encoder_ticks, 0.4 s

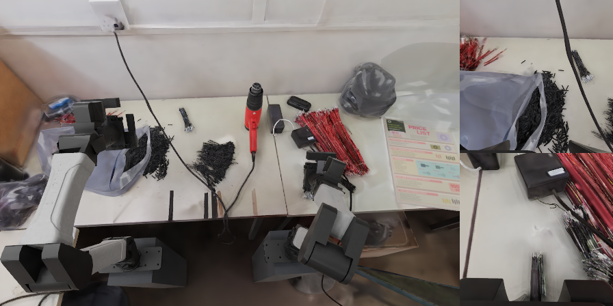R joints -29 70 22 -2 -16 -18, 242 -367 12, 67 -5 -74, -9 -100 -1, 16. L joints 0 72 69 -42 0 -1, 331 270 216, 71 0 -70, 1 -100 2, 74. Camera -109 -43 877, 50 -3 -87, -6 -100 1
1713,2847,2297,2020,1863,1839,16,2048,2870,2837,1574,2050,2036,74

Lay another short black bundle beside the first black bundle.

1714,2831,2311,1992,1864,1840,0,2048,2870,2837,1574,2050,2036,74
